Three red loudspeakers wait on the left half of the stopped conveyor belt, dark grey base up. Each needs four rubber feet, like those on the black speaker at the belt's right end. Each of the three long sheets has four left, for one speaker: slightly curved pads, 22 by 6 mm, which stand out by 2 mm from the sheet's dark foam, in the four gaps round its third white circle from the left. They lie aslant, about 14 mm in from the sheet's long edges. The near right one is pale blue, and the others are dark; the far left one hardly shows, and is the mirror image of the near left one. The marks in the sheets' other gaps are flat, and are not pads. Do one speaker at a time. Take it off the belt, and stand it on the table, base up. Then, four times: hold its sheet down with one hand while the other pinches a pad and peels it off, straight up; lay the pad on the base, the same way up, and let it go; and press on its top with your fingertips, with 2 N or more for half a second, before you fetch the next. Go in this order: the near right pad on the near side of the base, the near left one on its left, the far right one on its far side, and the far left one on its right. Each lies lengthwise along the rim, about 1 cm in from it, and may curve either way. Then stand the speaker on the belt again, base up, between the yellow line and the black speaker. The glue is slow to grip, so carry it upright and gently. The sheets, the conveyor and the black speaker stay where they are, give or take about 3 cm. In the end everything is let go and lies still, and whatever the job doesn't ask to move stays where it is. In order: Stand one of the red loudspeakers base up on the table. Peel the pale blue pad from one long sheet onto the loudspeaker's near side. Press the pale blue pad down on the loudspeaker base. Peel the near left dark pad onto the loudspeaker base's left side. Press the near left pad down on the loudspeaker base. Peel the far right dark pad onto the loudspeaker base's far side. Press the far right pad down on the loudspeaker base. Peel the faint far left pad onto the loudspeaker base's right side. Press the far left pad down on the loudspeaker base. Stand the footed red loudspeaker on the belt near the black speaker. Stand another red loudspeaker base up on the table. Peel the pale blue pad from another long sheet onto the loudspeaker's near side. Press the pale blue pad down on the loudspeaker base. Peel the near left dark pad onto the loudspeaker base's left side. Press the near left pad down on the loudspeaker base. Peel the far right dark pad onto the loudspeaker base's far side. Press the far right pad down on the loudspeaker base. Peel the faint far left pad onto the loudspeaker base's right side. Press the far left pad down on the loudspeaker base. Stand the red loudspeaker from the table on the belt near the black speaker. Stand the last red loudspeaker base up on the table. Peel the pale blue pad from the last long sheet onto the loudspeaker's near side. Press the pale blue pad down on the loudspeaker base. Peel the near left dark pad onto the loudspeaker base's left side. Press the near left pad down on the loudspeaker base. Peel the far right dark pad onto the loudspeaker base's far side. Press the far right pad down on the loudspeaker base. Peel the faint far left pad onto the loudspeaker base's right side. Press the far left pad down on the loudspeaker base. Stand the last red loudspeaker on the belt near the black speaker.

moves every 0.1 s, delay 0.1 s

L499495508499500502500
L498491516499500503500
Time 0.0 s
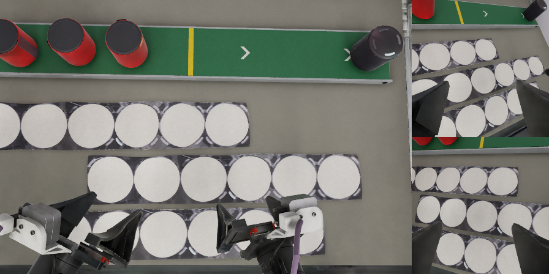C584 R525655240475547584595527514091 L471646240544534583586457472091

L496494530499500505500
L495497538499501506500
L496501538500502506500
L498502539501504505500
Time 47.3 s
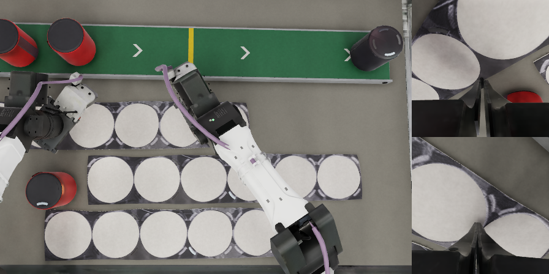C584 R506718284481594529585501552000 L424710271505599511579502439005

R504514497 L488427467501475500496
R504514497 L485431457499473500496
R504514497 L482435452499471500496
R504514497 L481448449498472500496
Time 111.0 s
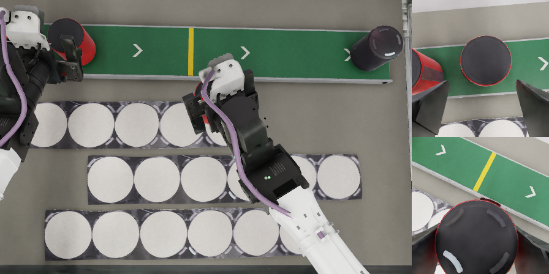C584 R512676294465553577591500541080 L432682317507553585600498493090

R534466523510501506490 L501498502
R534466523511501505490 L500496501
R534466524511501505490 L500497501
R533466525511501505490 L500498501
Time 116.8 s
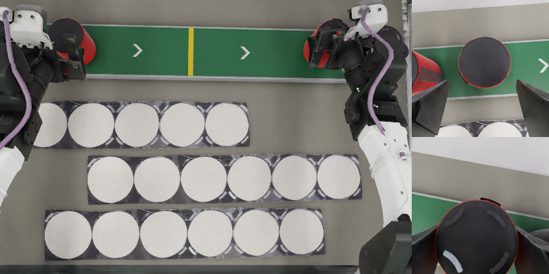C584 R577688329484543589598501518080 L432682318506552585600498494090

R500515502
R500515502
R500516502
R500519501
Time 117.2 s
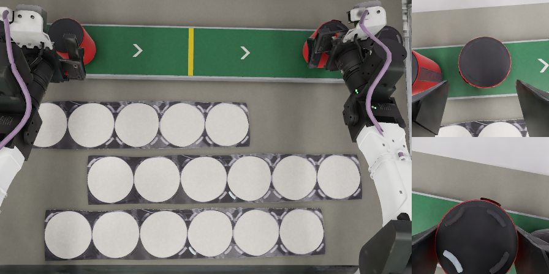C584 R577689329484542589598501518080 L432682318506552585600498494090

R501521501
R501521501
R501522501498500500490
R500521501
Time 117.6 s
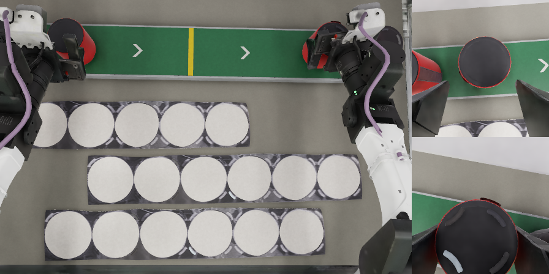C584 R577690329484542589598500518080 L432682318506552585600498494090

R500520501
R500521501
R500521501497500501490
R500521501
R500520500497500500490
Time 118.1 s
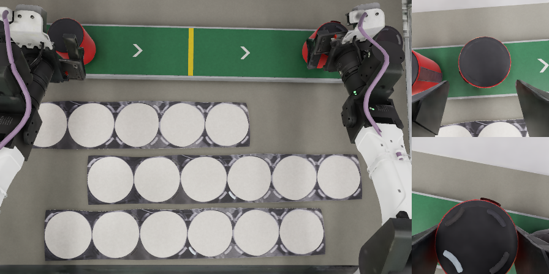C584 R577691329484542589598500518080 L432682318506552585600498494090

R500514499
R500506499
R501506499
R500506499
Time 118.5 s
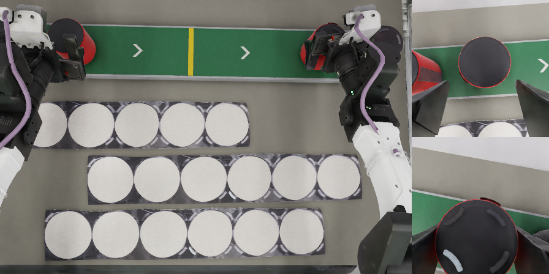C584 R577694329484542589598501518080 L432682318506552585600498494090

R500506499498500500514 L502505505
R500506499498500500512 L503510509
R502499493498500500511 L503519519
R503494485 L504532527
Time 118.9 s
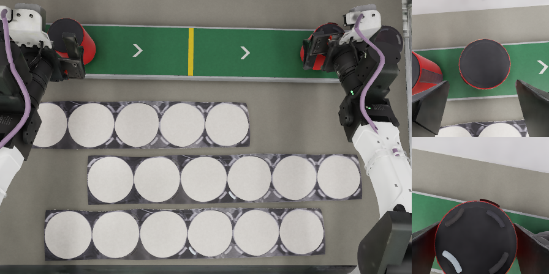C584 R577693330484541590598500518090 L432680319506551586600498494090

R504485474497500500500 L504545533
R506473468 L504551532
R505463472 L504542524
R505458476 L503525516
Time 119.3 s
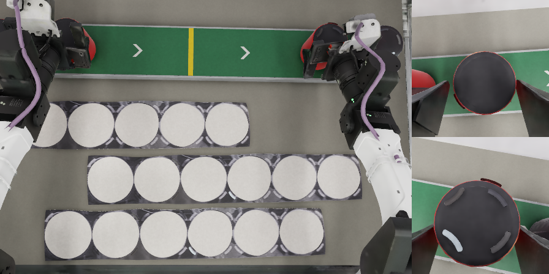C584 R578694324484544588598501517090 L433689327506553585600498494090

R503468477 L502513510
R502482475496499500500 L502509508
R502489476494499500500 L502510507
R502493480495499500500 L502512505
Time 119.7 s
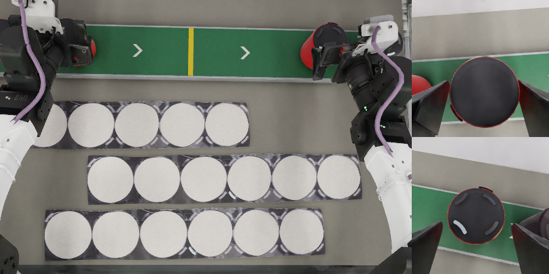C584 R579683321484540590598501517090 L433691329506552585600498494090

R502492481495499500500 L502513504
R501492481496499500500 L501512502
R501490481496499500500 L501508501
R501489481496500499500 L501502500
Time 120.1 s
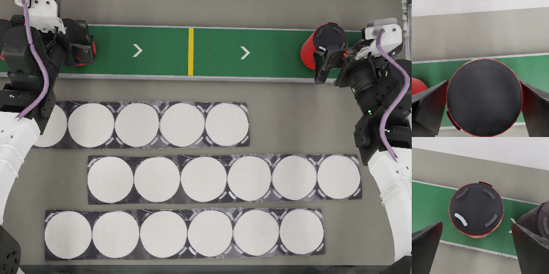C584 R579682319483541590598502518090 L433694330506552585600498494090

R501488482497500499500
R502489483496500499500
R502493484496500499500
R502495486496500499500
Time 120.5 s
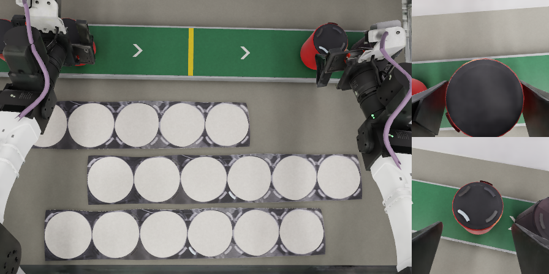C584 R579680317483540590598502518090 L433694330506552585600498494090

R502496487496500499500
R501497488496500499500
R501496488497500499500
R501496488497500499500
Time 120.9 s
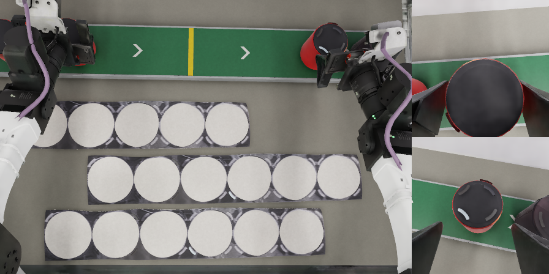C584 R579680316483541590598502518090 L433694330506552585600498494090

R501496490
R502498493
R501502497
R501505498
